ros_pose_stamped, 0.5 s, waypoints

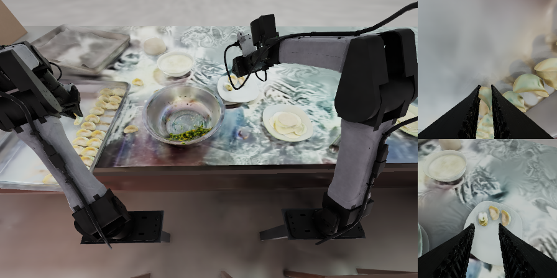R 543 -81 122, 65 29 -70, 41 -91 0, 42. L 389 548 22, -1 -1 -100, 38 -92 0, 19. Camera -59 51 541, 54 -2 -84, -2 -100 1
right_pose: {position: {x: 0.5435, y: -0.0812, z: 0.1215}, orientation: {x: -0.902, y: -0.192, z: -0.377, w: 0.082}}
right_gripper: {position: 0.0423}
left_pose: {position: {x: 0.3894, y: 0.5481, z: 0.0224}, orientation: {x: 0.981, y: 0.196, z: -0.008, w: 0.003}}
left_gripper: {position: 0.0194}

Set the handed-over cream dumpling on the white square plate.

right_pose: {position: {x: 0.4895, y: -0.0246, z: 0.1625}, orientation: {x: -0.858, y: -0.235, z: -0.435, w: 0.143}}
right_gripper: {position: 0.0429}
left_pose: {position: {x: 0.3861, y: 0.5371, z: 0.1075}, orientation: {x: 0.976, y: 0.210, z: 0.058, w: -0.011}}
left_gripper: {position: 0.0186}
